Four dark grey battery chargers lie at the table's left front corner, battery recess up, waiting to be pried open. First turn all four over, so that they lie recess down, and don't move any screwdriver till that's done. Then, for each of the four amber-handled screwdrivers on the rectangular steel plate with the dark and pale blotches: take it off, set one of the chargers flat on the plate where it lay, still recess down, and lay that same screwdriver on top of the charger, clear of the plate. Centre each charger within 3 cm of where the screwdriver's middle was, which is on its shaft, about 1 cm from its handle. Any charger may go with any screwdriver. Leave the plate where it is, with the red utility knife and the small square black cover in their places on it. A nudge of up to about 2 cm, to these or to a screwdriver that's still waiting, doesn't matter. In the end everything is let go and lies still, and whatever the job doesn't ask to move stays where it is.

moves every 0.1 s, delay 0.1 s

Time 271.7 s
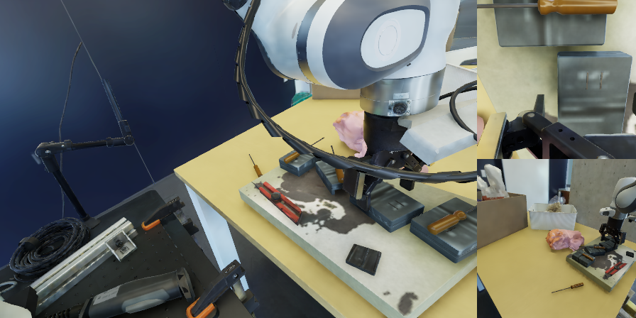C530 R548583329501600500405501469087e454451299

R479470518
R470477528500501502500
R464485534499503502500
R461492537499504502500
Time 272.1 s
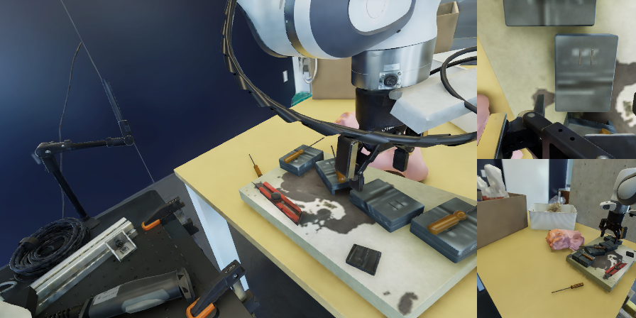C530 R545576333501600501405501468087e450447300

R461497537499504501500
R462499536499505501500
R465500535499505500500
R468500535500505499500
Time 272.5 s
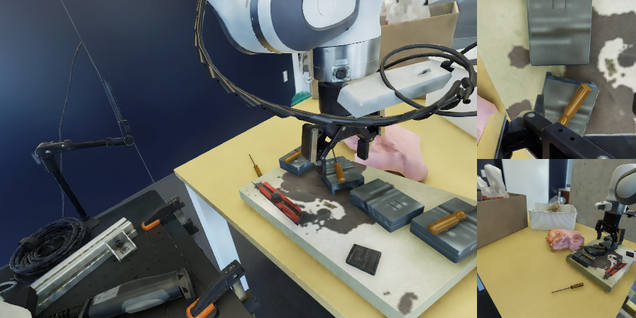C530 R534575345499600500405499469087e446443303

R469500536500505498500
R469500536500505498500
R469499537500505498500
R470499537500505498500
